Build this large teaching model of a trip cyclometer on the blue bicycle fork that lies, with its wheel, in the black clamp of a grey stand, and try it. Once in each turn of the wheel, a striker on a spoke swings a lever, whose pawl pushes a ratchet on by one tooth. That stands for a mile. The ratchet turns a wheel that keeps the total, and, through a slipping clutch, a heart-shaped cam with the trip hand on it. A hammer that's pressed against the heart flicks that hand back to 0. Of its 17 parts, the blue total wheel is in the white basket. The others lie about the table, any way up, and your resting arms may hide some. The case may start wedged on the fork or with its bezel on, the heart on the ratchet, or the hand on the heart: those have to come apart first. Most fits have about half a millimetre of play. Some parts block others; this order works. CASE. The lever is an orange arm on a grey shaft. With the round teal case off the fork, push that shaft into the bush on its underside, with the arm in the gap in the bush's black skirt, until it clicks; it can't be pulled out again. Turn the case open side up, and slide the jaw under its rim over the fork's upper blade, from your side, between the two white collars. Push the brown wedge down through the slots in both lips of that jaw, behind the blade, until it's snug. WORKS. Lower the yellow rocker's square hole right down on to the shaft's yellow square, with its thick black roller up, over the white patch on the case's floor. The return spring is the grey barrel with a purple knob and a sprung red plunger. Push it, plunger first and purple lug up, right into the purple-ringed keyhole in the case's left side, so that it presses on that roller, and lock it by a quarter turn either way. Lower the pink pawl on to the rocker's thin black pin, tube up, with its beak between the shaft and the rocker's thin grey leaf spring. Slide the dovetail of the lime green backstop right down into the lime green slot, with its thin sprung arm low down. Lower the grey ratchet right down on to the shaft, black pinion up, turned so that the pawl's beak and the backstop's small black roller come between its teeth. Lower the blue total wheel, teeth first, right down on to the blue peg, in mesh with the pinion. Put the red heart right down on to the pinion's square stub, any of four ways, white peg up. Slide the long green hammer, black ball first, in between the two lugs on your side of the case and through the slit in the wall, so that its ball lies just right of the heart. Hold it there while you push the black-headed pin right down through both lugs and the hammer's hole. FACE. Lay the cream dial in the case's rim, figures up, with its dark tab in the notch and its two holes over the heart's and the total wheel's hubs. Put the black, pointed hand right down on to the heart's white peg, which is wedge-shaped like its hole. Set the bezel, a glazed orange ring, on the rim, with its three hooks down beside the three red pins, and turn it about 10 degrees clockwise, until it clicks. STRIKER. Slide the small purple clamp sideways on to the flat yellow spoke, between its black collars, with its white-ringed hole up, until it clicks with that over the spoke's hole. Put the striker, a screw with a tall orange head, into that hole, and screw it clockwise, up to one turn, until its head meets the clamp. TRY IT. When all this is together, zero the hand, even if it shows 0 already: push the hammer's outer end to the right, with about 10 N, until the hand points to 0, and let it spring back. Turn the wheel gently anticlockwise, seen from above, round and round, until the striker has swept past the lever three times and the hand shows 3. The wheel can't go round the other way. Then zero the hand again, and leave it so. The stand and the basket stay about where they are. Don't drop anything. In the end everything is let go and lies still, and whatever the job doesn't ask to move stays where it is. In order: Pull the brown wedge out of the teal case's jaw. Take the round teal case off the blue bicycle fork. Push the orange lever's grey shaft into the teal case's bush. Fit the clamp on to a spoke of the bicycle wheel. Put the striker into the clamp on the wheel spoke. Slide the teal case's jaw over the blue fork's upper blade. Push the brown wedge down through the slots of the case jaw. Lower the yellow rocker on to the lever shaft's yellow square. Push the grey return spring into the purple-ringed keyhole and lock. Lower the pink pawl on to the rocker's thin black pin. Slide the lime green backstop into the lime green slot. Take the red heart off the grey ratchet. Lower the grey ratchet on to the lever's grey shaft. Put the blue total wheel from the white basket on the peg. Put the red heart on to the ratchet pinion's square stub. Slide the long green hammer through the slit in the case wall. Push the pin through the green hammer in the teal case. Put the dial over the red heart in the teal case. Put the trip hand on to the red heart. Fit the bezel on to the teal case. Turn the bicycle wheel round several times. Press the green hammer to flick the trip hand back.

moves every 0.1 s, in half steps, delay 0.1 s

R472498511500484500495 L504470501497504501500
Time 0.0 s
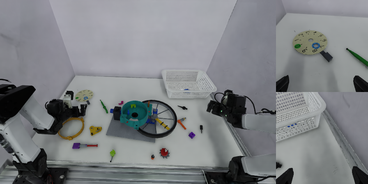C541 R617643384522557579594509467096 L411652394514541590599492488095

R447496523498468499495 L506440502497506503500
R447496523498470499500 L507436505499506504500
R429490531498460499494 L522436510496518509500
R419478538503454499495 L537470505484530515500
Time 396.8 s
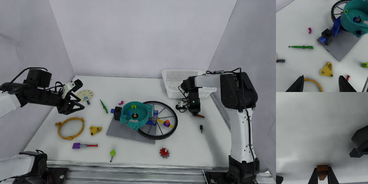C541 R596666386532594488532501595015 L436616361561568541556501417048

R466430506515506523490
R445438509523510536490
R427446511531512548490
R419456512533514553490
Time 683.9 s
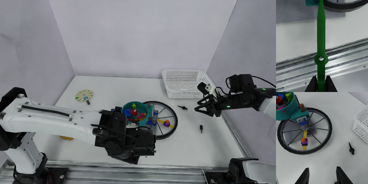C541 R572617359440567543558500581044 L494631310513595528595496469009

L485502488506498502492
L486502486506498502492
L482502485507498503492
L480502486509500504492
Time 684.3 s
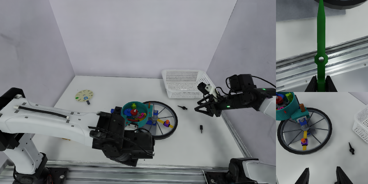C541 R572617359440567543558500581044 L493631308513595527595496469009

L482502491509498504492
L487498501510498502492
L495492509511496498492
L496490511511496498492
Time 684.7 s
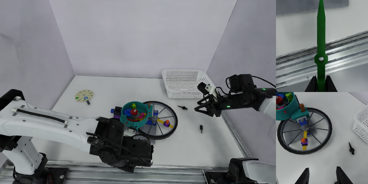C541 R572617359440567543558500581044 L491633305511596526595499467009

L496490511511496498492
L498490512511498498492
L498490512512498496492
L498490512510498495492
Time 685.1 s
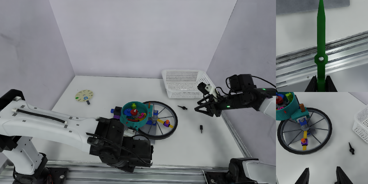C541 R572617359440567543558500581044 L490633305510596526595499468009

L500490513510498497492
L502490511508498497492
L503494510505498498492
L504498506
